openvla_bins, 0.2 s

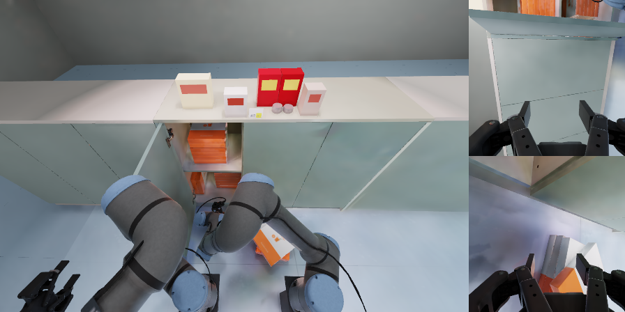R 7 406 1159, 61 24 76, 75 -48 -45, 57. L -489 340 526, -2 -47 88, 3 88 47, 65. Camera 876, -3 -67 -75

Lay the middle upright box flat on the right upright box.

102 91 134 144 85 147 168 128 128 128 128 128 128 189
